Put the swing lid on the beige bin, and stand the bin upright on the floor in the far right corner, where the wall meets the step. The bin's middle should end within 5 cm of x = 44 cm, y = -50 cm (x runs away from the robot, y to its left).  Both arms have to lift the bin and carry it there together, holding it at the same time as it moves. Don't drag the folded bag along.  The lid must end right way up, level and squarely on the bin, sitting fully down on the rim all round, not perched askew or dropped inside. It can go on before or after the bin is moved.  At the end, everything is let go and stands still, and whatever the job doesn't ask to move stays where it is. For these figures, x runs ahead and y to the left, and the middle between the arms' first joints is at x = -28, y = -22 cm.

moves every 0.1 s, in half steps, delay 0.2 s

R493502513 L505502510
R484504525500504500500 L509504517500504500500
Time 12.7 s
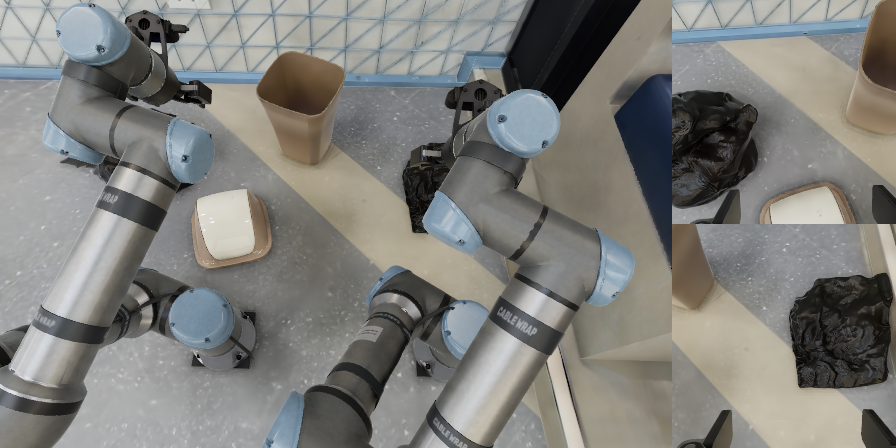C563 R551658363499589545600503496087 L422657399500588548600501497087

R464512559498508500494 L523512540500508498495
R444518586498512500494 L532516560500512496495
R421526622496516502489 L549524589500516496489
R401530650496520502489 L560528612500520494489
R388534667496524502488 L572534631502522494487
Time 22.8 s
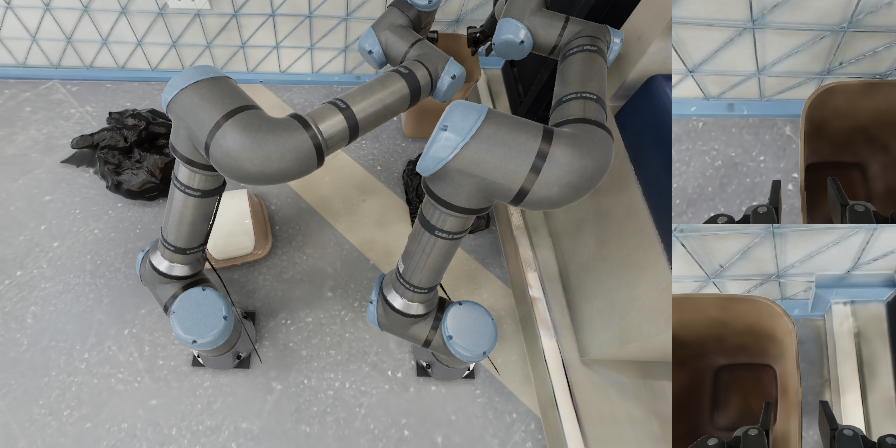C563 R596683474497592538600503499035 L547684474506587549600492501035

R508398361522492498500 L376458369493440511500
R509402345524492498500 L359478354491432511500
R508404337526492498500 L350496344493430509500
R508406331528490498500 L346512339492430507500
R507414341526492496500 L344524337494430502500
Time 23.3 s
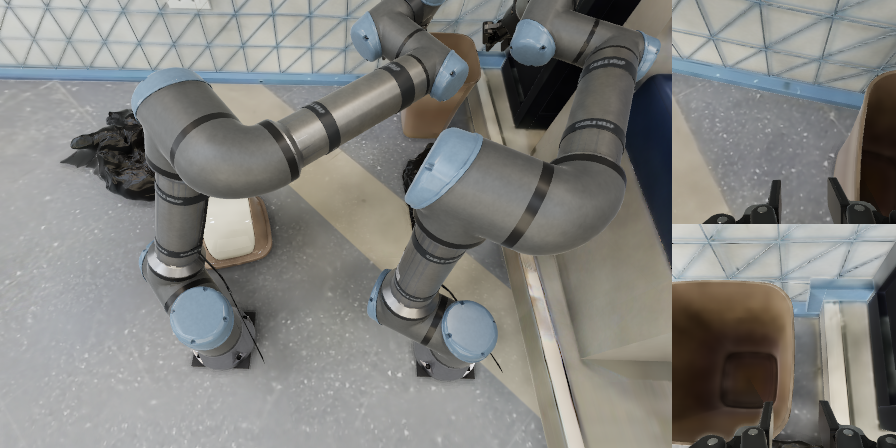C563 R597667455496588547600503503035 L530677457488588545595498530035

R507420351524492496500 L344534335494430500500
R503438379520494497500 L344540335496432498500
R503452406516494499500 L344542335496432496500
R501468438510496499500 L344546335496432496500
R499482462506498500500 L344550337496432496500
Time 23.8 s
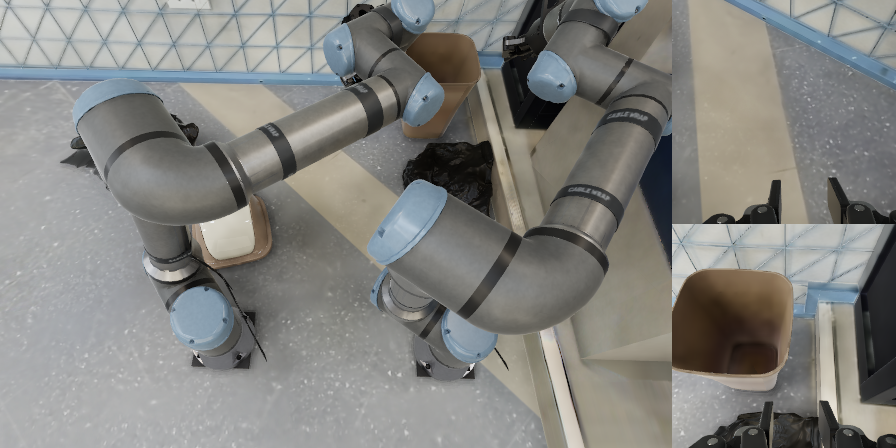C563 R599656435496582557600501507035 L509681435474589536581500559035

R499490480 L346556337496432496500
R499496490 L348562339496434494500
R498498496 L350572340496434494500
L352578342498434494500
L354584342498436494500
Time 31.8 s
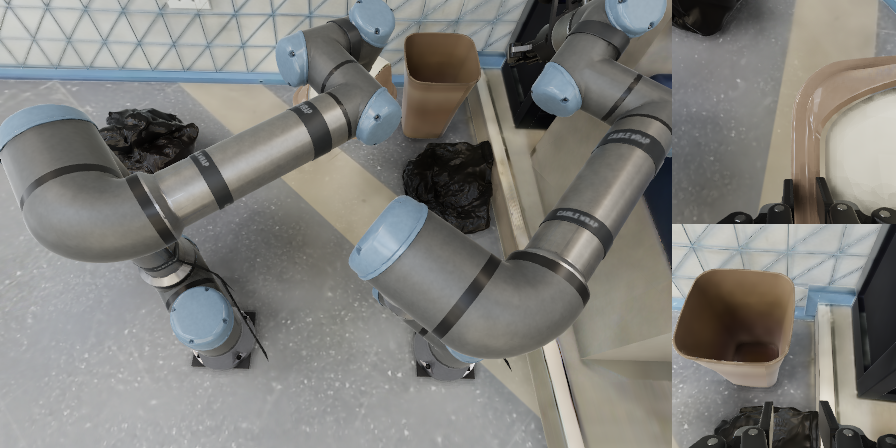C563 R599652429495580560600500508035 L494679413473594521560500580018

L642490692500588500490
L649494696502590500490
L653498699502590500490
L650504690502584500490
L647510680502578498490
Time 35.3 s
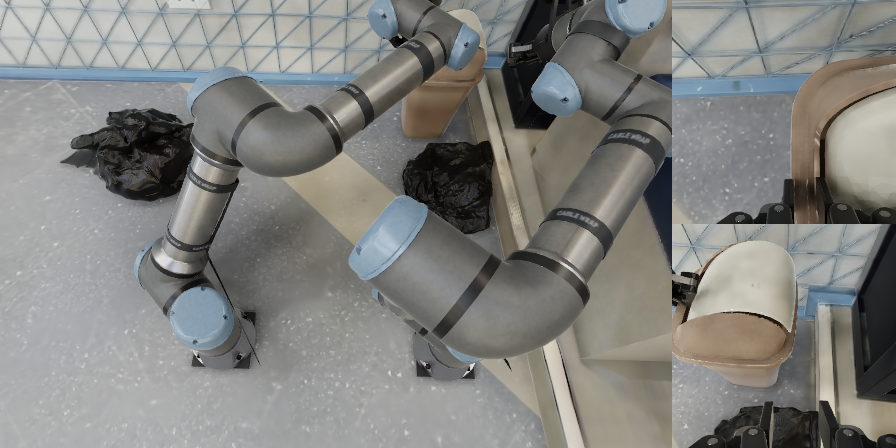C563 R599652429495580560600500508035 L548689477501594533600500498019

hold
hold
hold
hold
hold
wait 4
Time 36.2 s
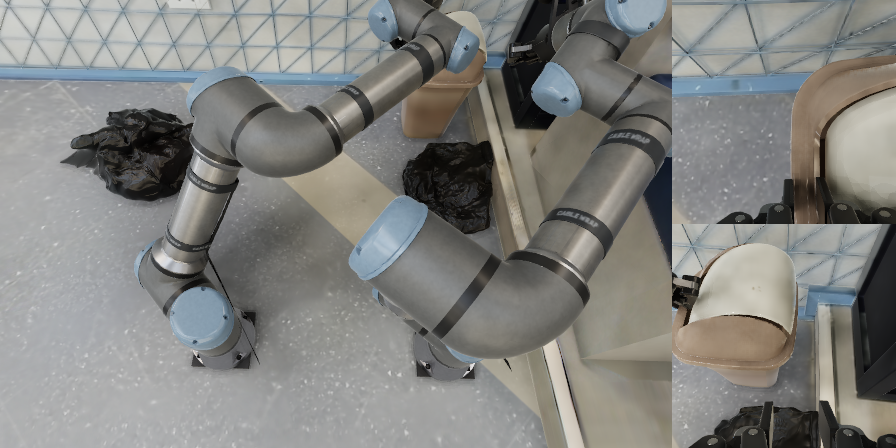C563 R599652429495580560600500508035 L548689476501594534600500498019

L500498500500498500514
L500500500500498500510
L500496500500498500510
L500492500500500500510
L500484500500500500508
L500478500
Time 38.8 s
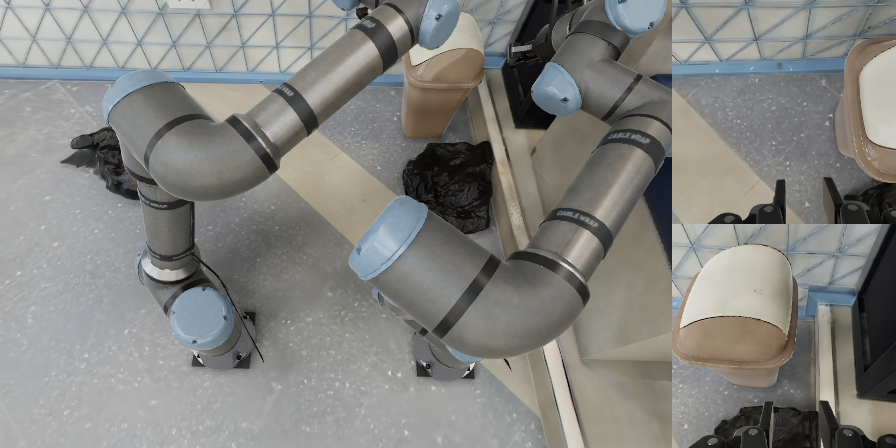C563 R599652429495580560600500508035 L527656452501594534600500499029

L502502504
L502502504
L502502504
hold
hold
hold
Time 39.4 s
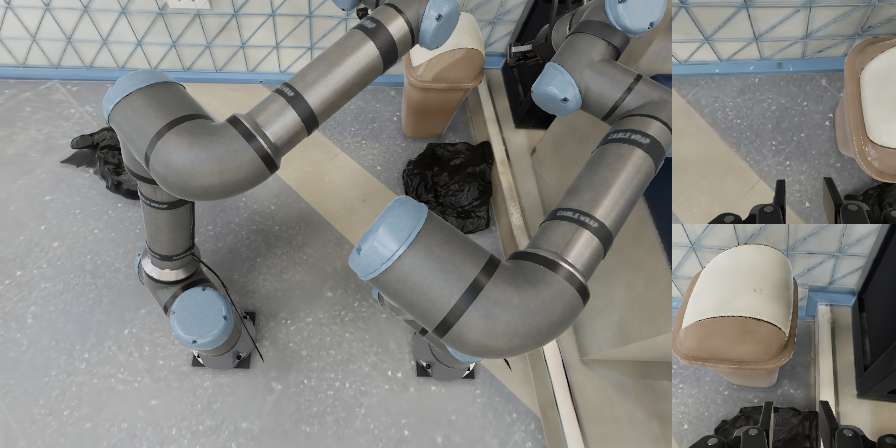C563 R599652429495580560600500508035 L527656452501594534600500499029

hold
hold
hold
hold
hold
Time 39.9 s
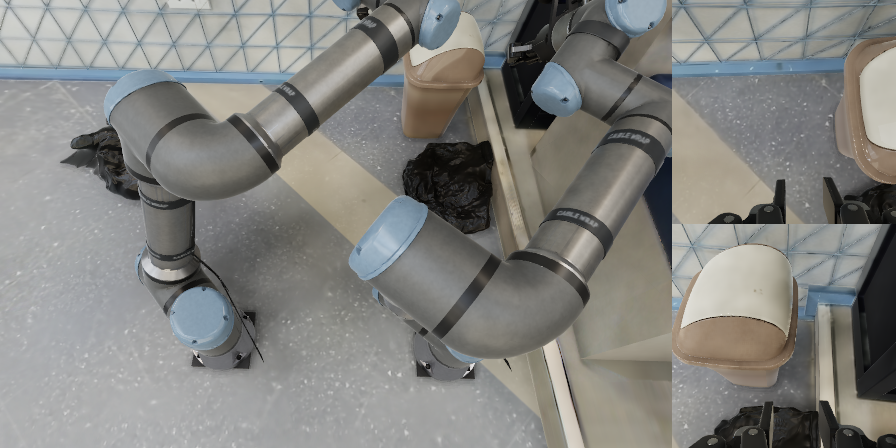C563 R599652429495580560600500508035 L527657453501594534600500499029

hold
hold
hold
hold
hold
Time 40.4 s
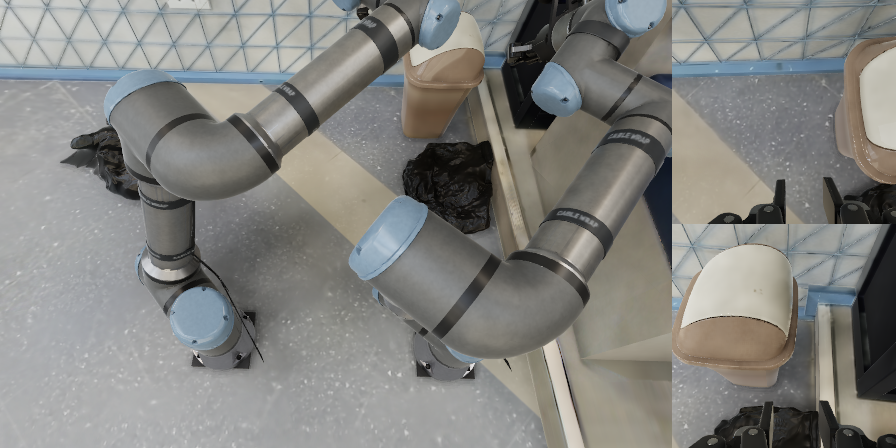C563 R599652429495580560600500508035 L527657453501594534600500499029

hold
hold
hold
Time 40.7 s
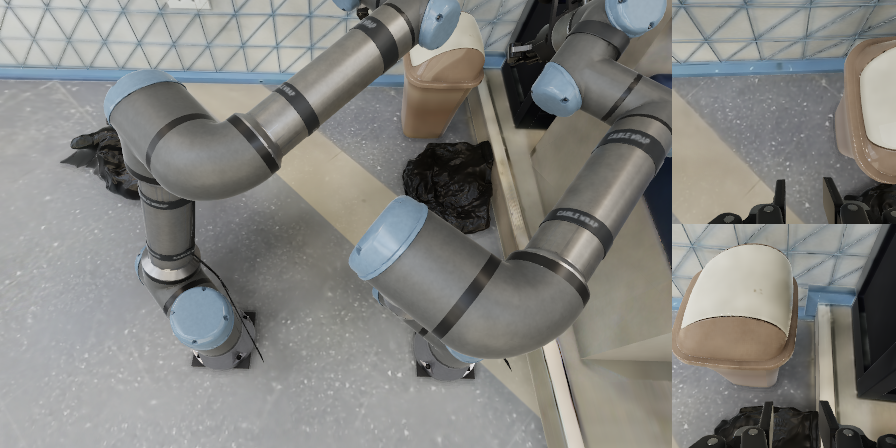C563 R599652429495580560600500508035 L527657453501594534600500499029

hold
hold
hold
hold
hold
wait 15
done
